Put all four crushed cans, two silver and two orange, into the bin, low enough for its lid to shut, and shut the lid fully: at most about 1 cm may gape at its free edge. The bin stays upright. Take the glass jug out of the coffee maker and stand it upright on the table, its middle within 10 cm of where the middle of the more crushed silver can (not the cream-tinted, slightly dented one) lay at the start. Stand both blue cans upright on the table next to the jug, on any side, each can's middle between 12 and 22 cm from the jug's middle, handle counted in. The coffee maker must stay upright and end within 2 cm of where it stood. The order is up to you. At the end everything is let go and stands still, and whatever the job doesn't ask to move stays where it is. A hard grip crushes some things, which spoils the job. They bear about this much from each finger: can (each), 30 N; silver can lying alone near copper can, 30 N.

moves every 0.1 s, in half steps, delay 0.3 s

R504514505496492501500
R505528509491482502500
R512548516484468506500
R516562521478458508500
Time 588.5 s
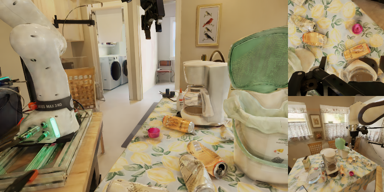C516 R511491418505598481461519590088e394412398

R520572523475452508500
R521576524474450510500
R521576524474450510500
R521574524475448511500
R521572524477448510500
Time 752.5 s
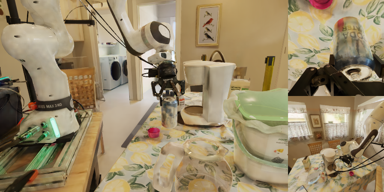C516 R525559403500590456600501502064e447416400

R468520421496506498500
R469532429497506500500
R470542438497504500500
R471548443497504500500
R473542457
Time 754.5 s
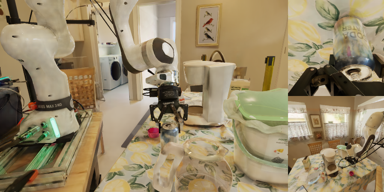C516 R521575381497589454600500492064e457421393

R486506499
R486504499
R487504501
R486504499500502503521
R487504501500502503521
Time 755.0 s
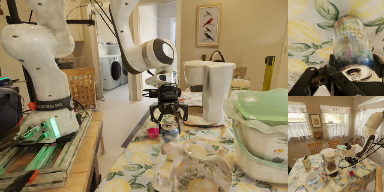C516 R521575381498588453600499494064e457421393

R489502499501502502519
R497498500500502500510
R503496500
R504494499
R504494499
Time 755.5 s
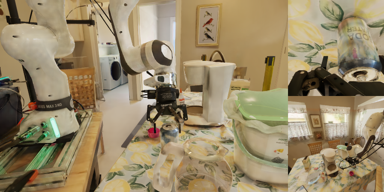C516 R519576381496588453600500493085e458421393

R504494499
R504494499
R504494499
R503496500
R502496499
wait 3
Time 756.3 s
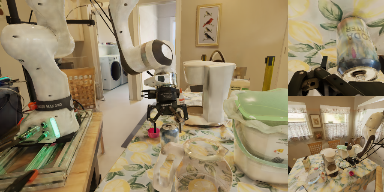C516 R519576381497588453600500493085e457421393

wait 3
R501480510
R503460521
R507434542500496503500
R509416559500492503500
R508426576500490503500
R504444584501486504500
R500464579500486506500
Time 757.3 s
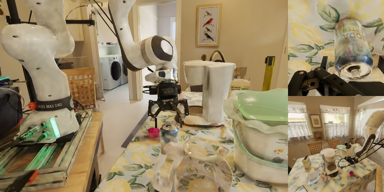C516 R521570386496589455600500491085e454419395

R499482581501488507500
R502492584501488507500
R505496591504488507500
R507498568502490506500
R509502571502492506500
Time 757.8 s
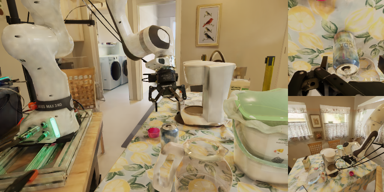C516 R522562402499590457600500497085e448416400

R512504577502492506500
R514506592504494507500
R511508573501494507500
R513512576501496507500
R516516582500496506500
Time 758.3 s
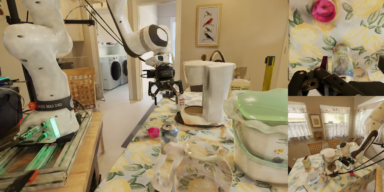C516 R523560416500591460600500501085e448416403

R518518593
R513518576
R515520580497500503500
R518524585
R522524595496500501500
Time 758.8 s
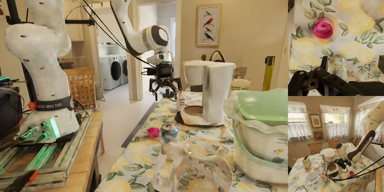C516 R525560430501592461600501506085e452419406

R521524575
R526524575493500498500e551540540
R533526577492500497500e552544547
R541526586490498495500
R535524568490500495500
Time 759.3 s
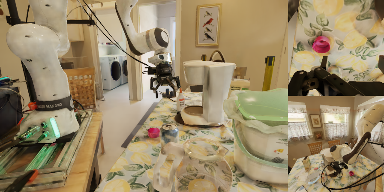C516 R527561444501592460600501507085e458422410

R544522565492500494500
R554520565492502491500
R565518574494502490500
R550518557493502492500
R556516558495502491500e532546552
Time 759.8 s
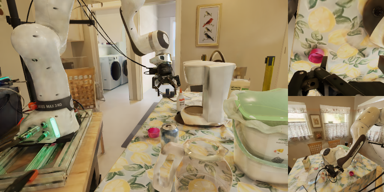C516 R532562457505591459600498508085e463427417

R564512558495502488500e529546554
R575506564497504487500
R557508553496504490500
R562508549496504490500
R572506546496504490500
